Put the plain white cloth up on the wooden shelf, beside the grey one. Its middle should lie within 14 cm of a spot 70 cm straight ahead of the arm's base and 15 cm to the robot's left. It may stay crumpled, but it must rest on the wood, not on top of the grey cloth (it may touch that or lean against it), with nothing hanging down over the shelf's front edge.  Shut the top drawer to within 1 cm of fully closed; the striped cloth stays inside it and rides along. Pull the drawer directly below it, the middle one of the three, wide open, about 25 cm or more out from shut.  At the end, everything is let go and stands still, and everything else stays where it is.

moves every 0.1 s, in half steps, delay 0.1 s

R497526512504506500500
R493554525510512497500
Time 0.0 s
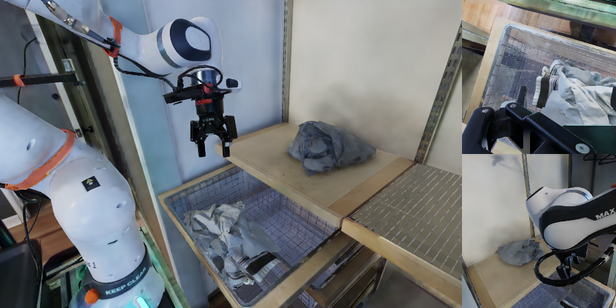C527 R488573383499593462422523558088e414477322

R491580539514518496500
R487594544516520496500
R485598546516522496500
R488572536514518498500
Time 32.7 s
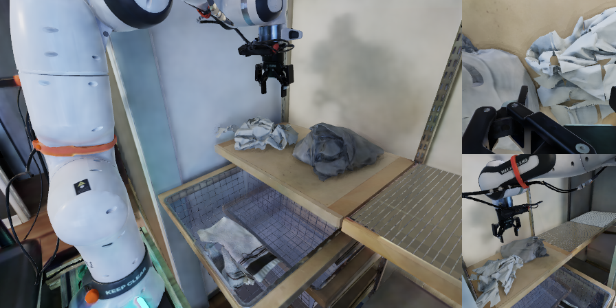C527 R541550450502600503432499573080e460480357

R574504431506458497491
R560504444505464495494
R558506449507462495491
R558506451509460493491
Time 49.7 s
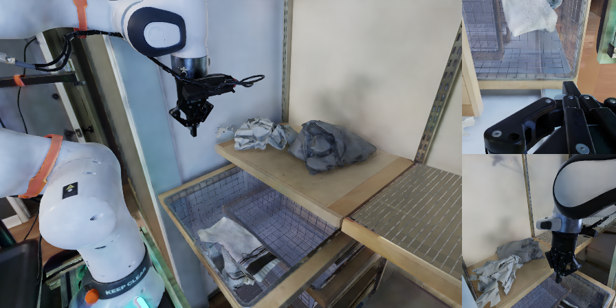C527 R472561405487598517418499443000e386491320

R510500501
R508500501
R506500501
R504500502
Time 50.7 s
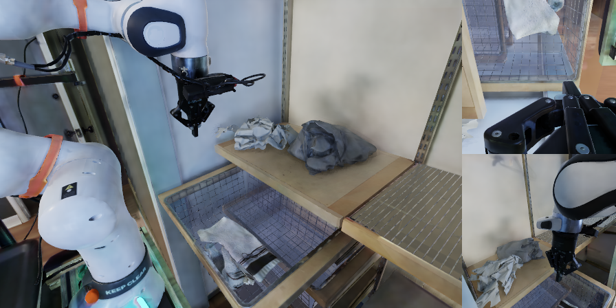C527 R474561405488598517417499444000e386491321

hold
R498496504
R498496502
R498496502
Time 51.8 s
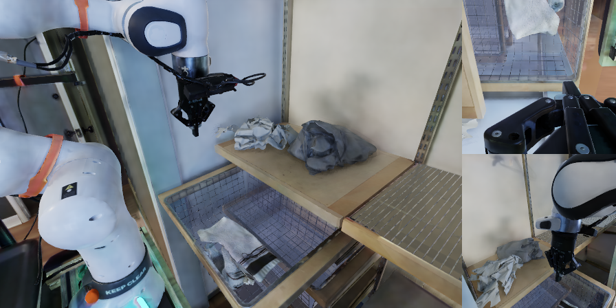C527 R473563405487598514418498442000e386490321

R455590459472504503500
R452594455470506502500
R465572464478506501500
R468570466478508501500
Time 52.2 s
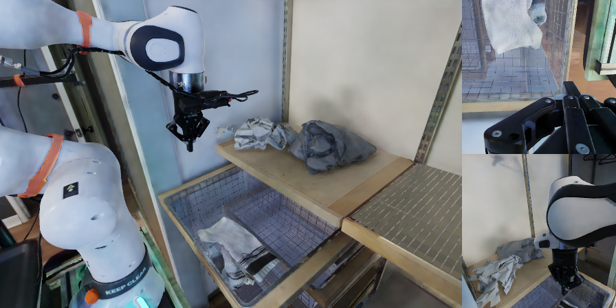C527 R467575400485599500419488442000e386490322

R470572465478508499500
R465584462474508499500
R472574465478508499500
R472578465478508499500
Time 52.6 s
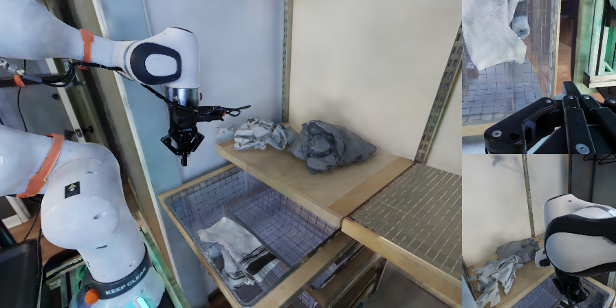C527 R462584396485598489419481444000e387490323

R471580463475508497500
R467588460473508497500
R472576465477506497500
R472578465478508499500
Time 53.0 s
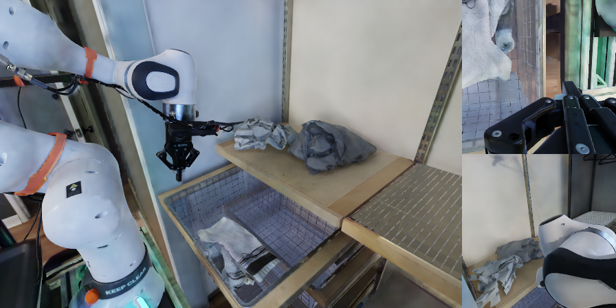C527 R457595391485596477419474447000e389488325

R469580463476508499500e525480537
R465588460474508499500e534474548
R472576465478508499500
R474580469478510499500
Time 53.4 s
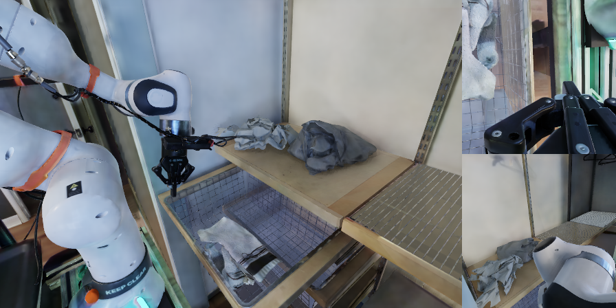C527 R452605387486592465419468450000e393485330

R474584471476512501500
R474592467472512501500
R476600469476512501500
R479604474484510502500
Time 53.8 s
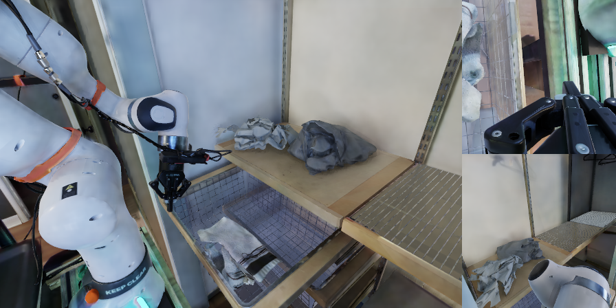C527 R448618382487587453418464455000e403480341

R482582484490510503500
R484584488495510505500
R491588491496510502500
R491574493498512502500
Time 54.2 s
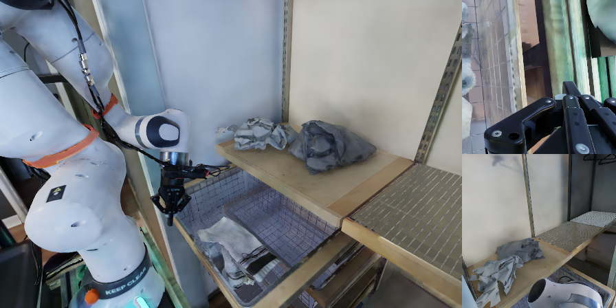C527 R449628381489586450418464455000e419477350

R481576496501514508500
R472578501505516511500
R474568503503516512500e755544509
R470560504501516512500e697550514
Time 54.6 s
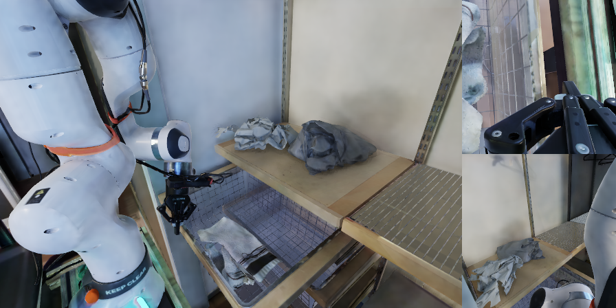C527 R451637382491587451418466454000e447477355

R474542505499514510500
R493522509498510504500
R510510513498508498500
R500500500500500500500
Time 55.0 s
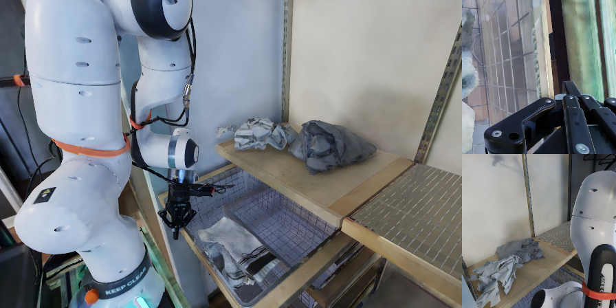C527 R448641383484586452419460456000e465481356

R500500500
hold
R500498496
R501498494
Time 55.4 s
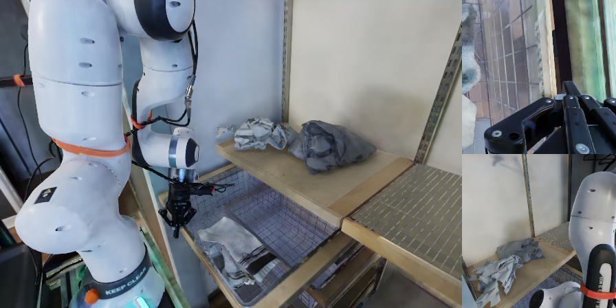C527 R448642384483586452420460456000e465482356

R503498492
R503498492
R503498490
R507498491501502492500
R513496492503502488500
R517494494504504483500
R522494495506504479500
R526496497508504479500
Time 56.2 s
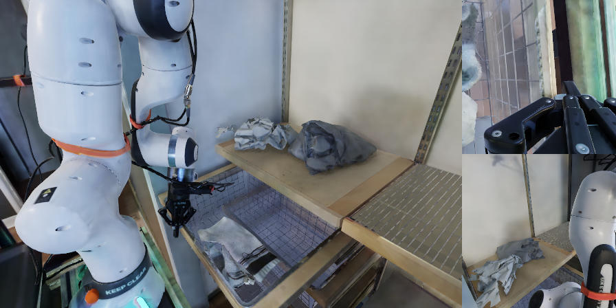C527 R448641385486587453419462455000e464481356

R532496498508504481500
R536498500508502481500
R539498503506502483500
R539498505506502483500
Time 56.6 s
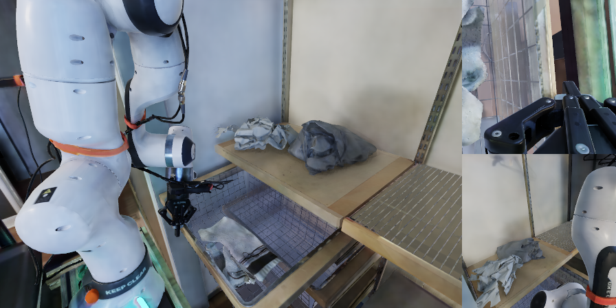C527 R450641386489589455417467455000e461480356

R541500505506500483500
R541500507508500483500
R543500509508500483500
R537500506506500485500
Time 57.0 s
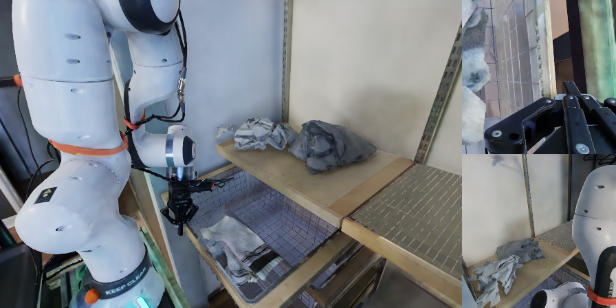C527 R452641387493590457417471453000e460480356

R537500506506500485500
R537500506506500485500
R535498506506500485500
R531498504505500487500
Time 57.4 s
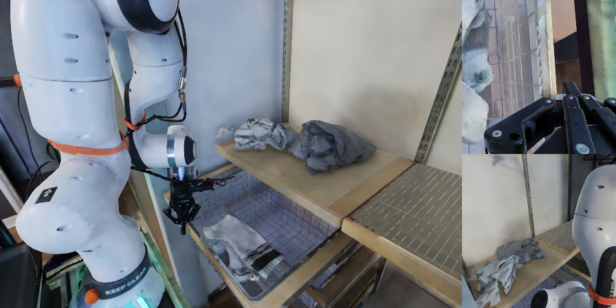C527 R454641388495591458416473452000e459479356

R527496503505502489500
R524496501503502490500
R522498501503502490500
R522498501503502490500
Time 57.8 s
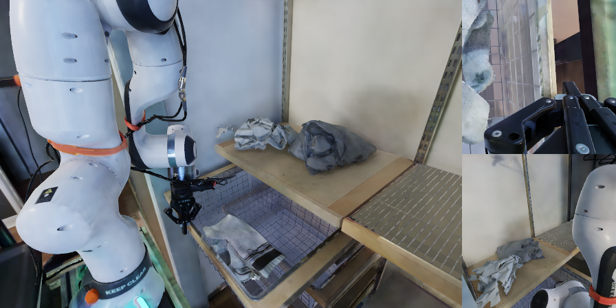C527 R456641388497591459416475452000e459479356

R520498500503502492500
R514498498501502494500
R508498497
R502500496
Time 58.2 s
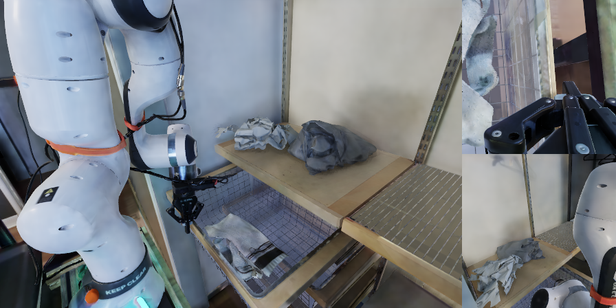C527 R458641388499591460415478452000e457479356

R498500496
R496502497
R496502497
R494502499
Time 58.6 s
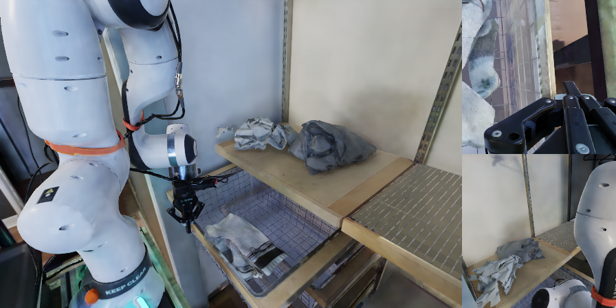C527 R458641388500591460415479452000e456478356

R494502499
R494502499
R494502499
R494502499
R494502499
R502502504502498500500
R511504511504498498500
R520504518505496495500
R529504525505498493500
R547504539509496491500
R563504553511496489500
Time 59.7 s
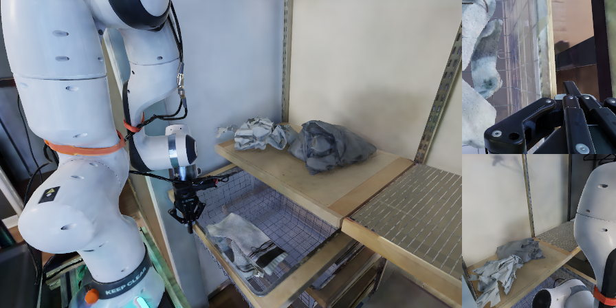C527 R462642389505592462416484449000e458479356

R579506567512496486500
R588506574512496484500
R570506564511498489500
R572506564511498489500
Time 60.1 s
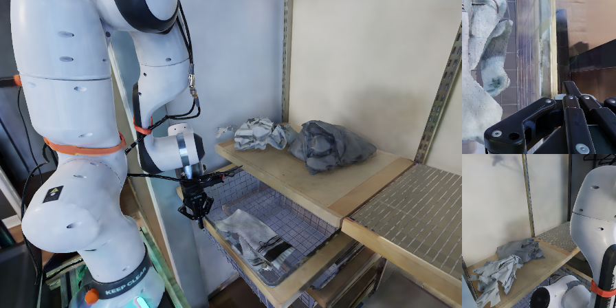C527 R471642395513594467416492446000e461480357

R575506568510496487500
R579510571515492478524
R583512573521490473524
R581516573524488469540
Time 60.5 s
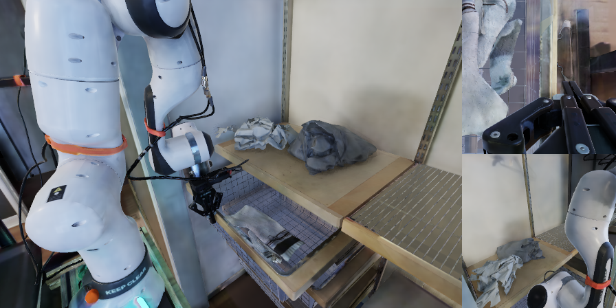C527 R481643402523594474419504442013e465482358

R581516573524488469534
R581516573524488467540
R582514575526488467539
R566510563519492476530
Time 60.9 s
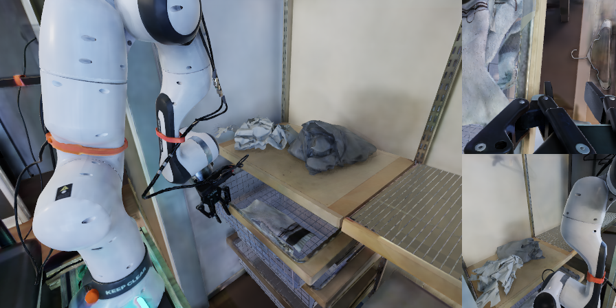C527 R490646409538592488426523437050e469485361

R566506559515494476537
R565504555515494474528
R558500547511496476519
R556498544508498483511
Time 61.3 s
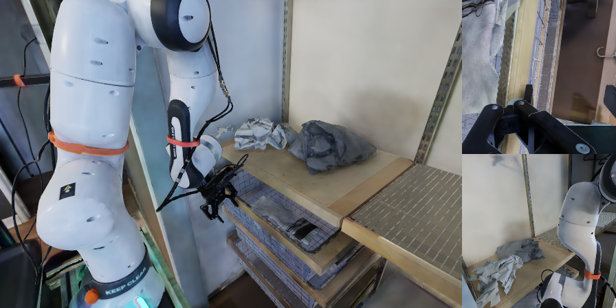C527 R495647414547588497431534436087e472487363

R551498540505500487500
R553496538503502490500
R553496538503502490500
R553496536501502490500
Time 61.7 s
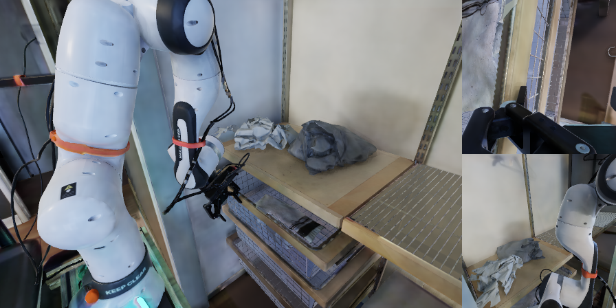C527 R497648416547588498431536437088e474489364

R550496534501500490500
R548496530499500490500
R548496530499500490500
R548496530499498492500
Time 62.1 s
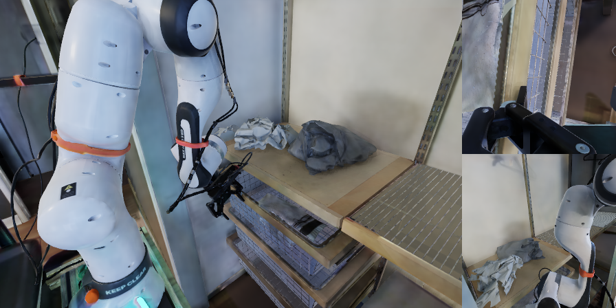C527 R500648418548588499431537438088e475489364

R546496529499498492500
R541494525497498492500
R537494524497498492500
R535494520497498492500
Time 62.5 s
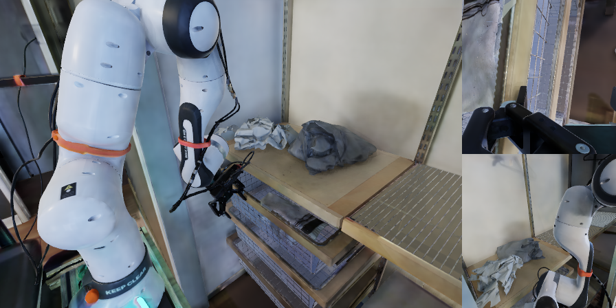C527 R502648419548587499431538438088e475490364

R532496518497500492500
R532496518497500492500
R532496518497500492500
R528496517497500494500
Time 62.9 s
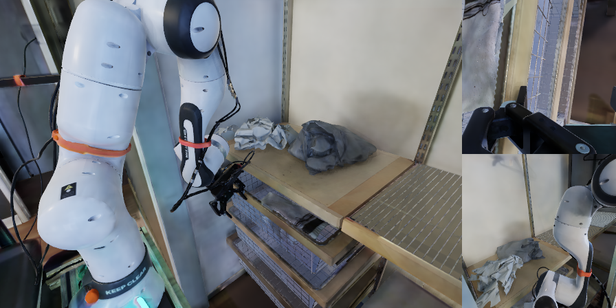C527 R503648420550587499432538437088e476490365

R520496512
R509498505
R506496501
R506496501
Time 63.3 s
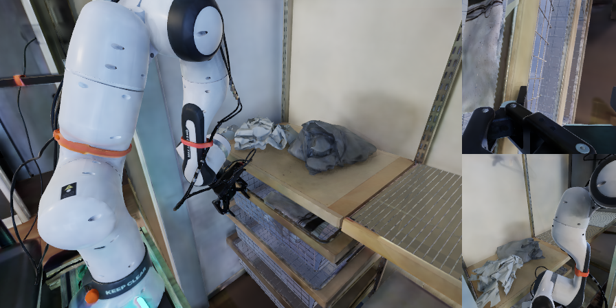C527 R505648421551586498433538437088e477491365

R504496502
R504496502
R504496503
R504496502
R506496503
R506496503
R506496503
R506496503
R492516487503498494500
R481534472507496491500
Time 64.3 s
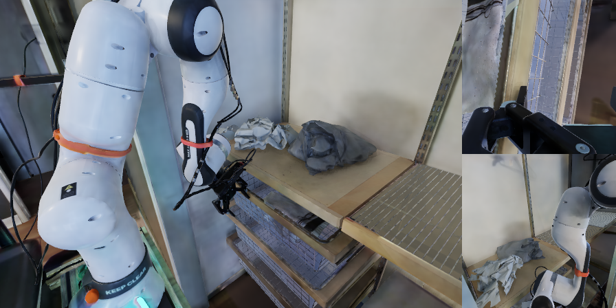C527 R505648421551586498433538437088e477492366

R474560465510496487500
R463584458514496486500
R459576461511498493500
R460588469511496493500
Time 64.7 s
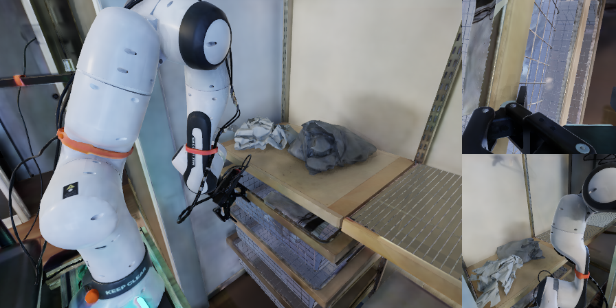C527 R505655418559581504439548436088e481497369

R469592478513496490500
R476600485515494488500
R474584487513496494500
R475592491513496494500
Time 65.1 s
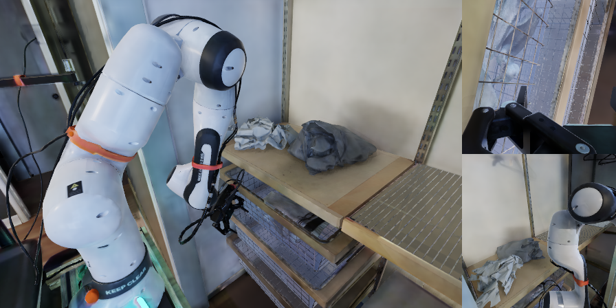C527 R505666417565575510446555437088e488507375

R479594492515494492500
R483602494517494490500
R486608498515494492500
R490612501513494494500e513616555
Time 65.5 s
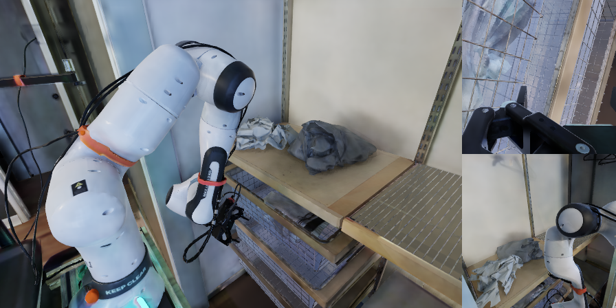C527 R506678417571569516453563438088e492521382

R501602512510496499500e509598543
R513590521508498503500
R517570524507500505500
R517554524507500507500
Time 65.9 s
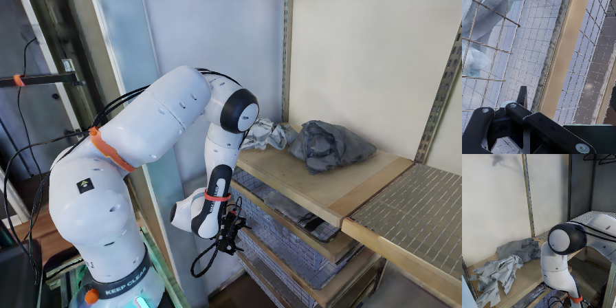C527 R511690420573565519457567439088e494534387

R512544519505500509500
R506542515503500512500
R501540512501498512500
R497540510499498512500
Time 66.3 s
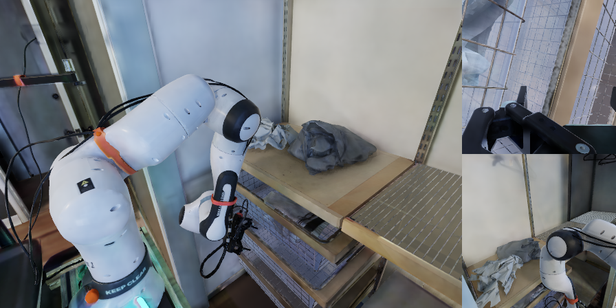C527 R517694425575564519457569441088e495539388

R493542507499496512500e497522508
R488544503499496512500e497522510
R488544503499496512500
R487542506501496512500
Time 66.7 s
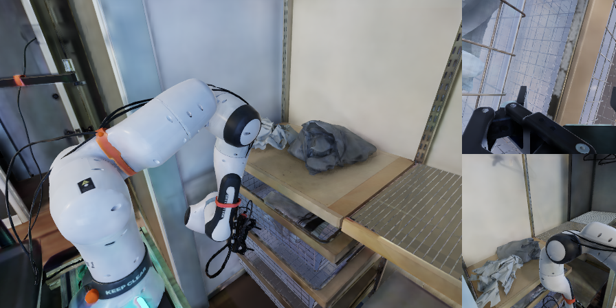C527 R521698427575564519457568441088e495542388

R480540500499496512500
R475538493500496514500
R468530486498498514500
R461522480498498514500
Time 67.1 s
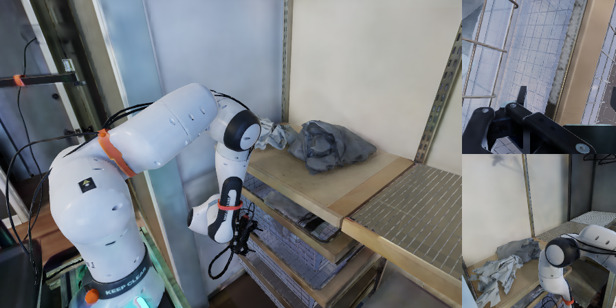C527 R522701427574564519456568441088e495545389

R455518475498498516500
R450514470496500517500
R437512461492502521500e494478503
R426508453489504526500e494470501
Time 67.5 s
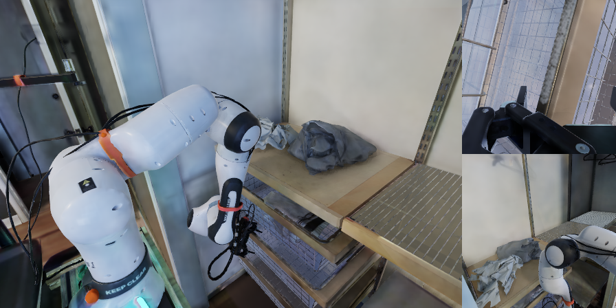C527 R520703426573566518455566440088e495546389

R415504444485508530500
R404500437484508534500
R390498427482510536500
R380498422480510539500
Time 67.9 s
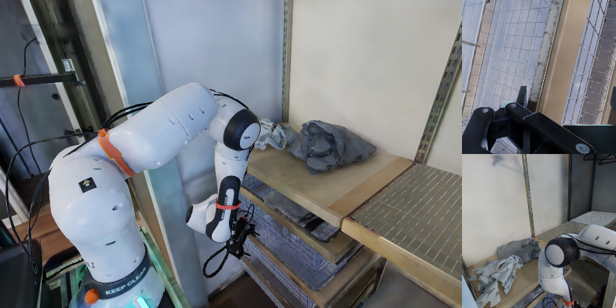C527 R515703423568572512448559439088e495544389

R369496413479512541500
R360494410479512543500
R378496422482510538500
R376494420482510538500
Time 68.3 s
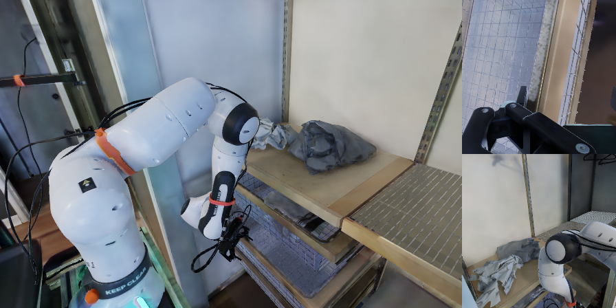C527 R505703416560580502438548438088e495540389

R373492419483510540500
R386492427484510536500
R380492422484510538500
R373490419483512540500
